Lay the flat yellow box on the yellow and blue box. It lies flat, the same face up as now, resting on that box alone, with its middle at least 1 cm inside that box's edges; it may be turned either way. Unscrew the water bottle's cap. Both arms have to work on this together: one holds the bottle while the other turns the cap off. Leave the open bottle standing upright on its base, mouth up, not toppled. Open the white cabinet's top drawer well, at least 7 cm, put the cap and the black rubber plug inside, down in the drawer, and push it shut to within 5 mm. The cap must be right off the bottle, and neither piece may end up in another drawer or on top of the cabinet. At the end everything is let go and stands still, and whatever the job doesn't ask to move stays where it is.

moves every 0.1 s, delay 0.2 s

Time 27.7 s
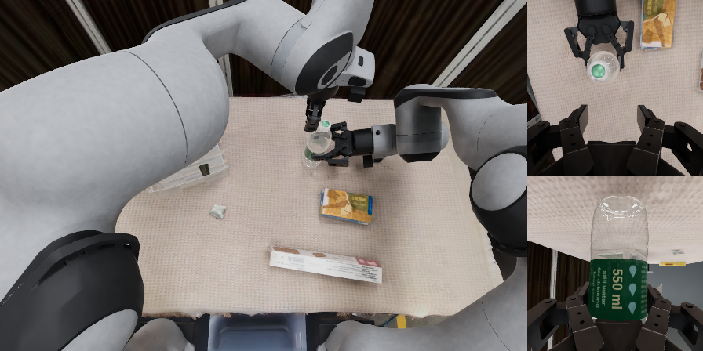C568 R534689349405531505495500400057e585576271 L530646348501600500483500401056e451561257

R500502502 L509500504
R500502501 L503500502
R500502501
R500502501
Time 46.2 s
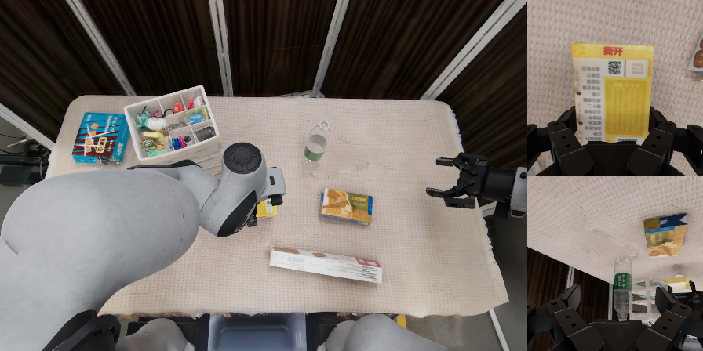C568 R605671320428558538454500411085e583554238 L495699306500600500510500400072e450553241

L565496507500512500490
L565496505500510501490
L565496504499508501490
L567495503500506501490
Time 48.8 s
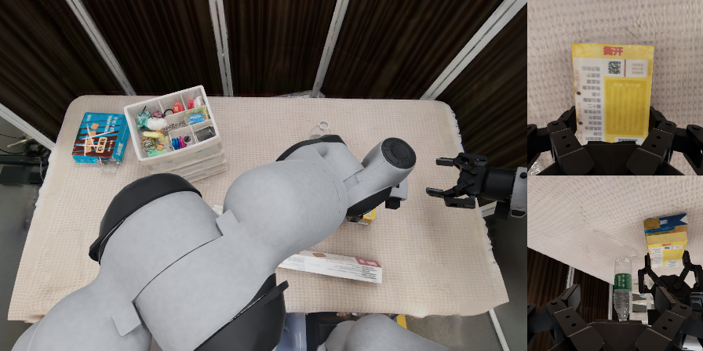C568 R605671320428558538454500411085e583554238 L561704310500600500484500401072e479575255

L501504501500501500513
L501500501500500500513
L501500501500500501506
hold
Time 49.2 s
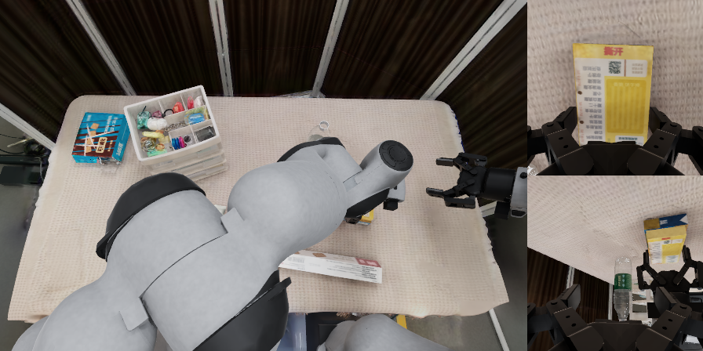C568 R605671320428558538454500411085e583554238 L561706310500600500483500401085e480577255

hold
hold
L500487500
L500472500
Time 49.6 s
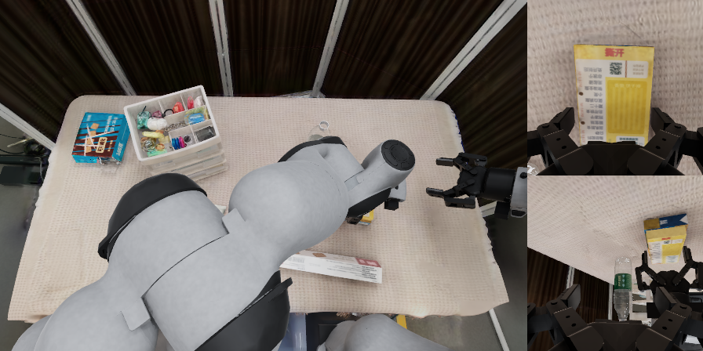C568 R605671320428558538454500411085e583554238 L561706310500600500483500401085e480576255

L500454499
L499448497
L499460498
L498473498
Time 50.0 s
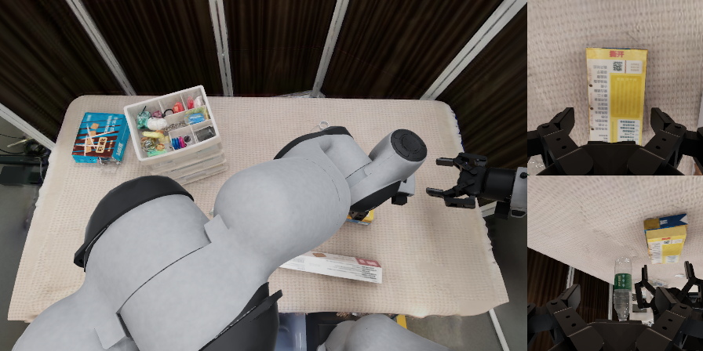C568 R605671320428558538454500411085e583554238 L562690310500600501483501401085e477571252

L499491499
L500498499
hold
hold
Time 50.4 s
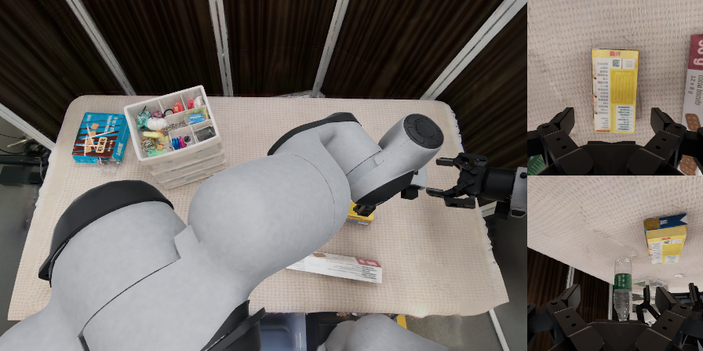C568 R605671320428558538454500411085e583554238 L561683310499600500483500401085e474567249

hold
hold
hold
hold
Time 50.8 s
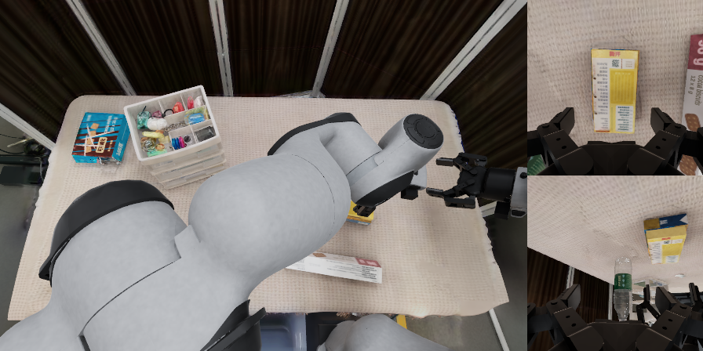C568 R605671320428558538454500411085e583554238 L561684310500600500483500401085e474567249

hold
hold
hold
hold
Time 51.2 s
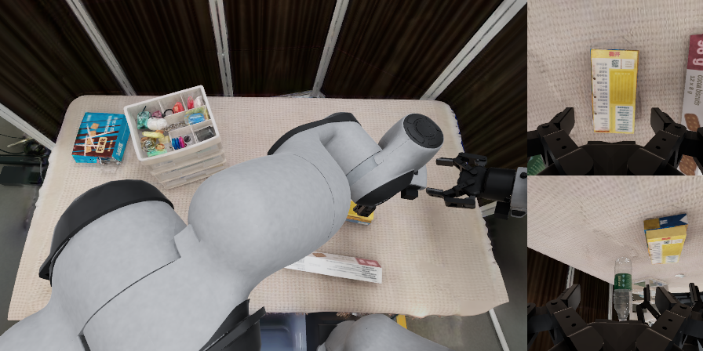C568 R605671320428558538454500411085e583554238 L561684310500600500483500401085e474567249

hold
hold
hold
hold
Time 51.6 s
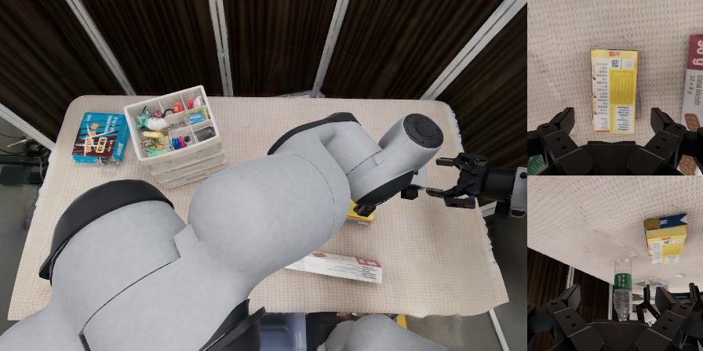C568 R605671320428558538454500411085e583554238 L561684310500600500483500401085e474567249

done
